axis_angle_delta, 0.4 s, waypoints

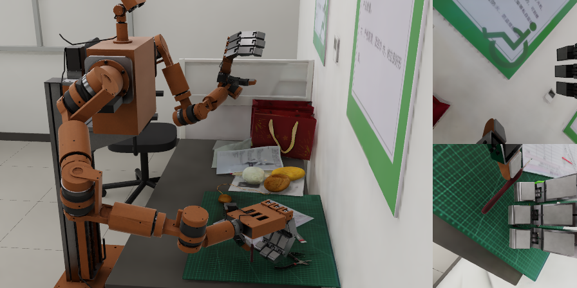R 496 -429 39, -17 1 -98, -97 15 17, 13, tips -135 -59 125, -118 -79 113, -90 -101 112, -68 -126 103. L 460 401 409, 93 2 -38, 38 -2 92, 121, tips -131 38 143, -217 178 107, -191 209 105, -162 233 93. Camera 517 -1776 866, -10 93 -34, 99 10 0

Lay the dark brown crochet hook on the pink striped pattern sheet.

right position: 0.0 0.5 0.2; rotation: 0.89 0.04 0.44 0.7; gripper: 1.2; index: -0.1 -0.1 0.0; middle: 0.0 0.0 0.0; ring: 0.0 0.0 0.0
left position: 0.1 0.3 0.1; rotation: 0.93 0.06 0.37 0.2; thumb: 0.0 0.0 0.0; index: 0.1 0.0 0.1; middle: 0.1 -0.1 0.1; ring: 0.0 0.0 0.0
